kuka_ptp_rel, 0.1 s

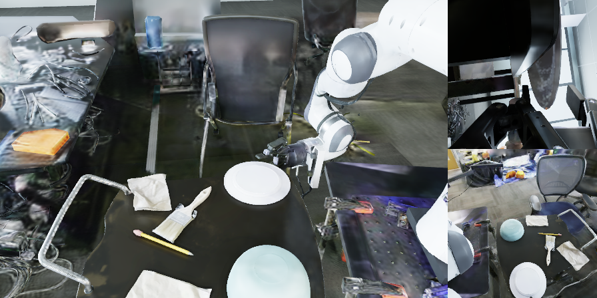R joints -63 87 -15 -78 89 67 -70, 366 -372 6, 83 55 11, -3 -15 99, 46. Camera 406 464 633, 7 -82 -57, -100 -8 0

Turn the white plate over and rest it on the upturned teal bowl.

PTP_REL {A1 -0.10, A2 0.08, A3 0.09, A4 0.15, A5 -0.09, A6 0.08, A7 0.04}
GRIP(46.0)
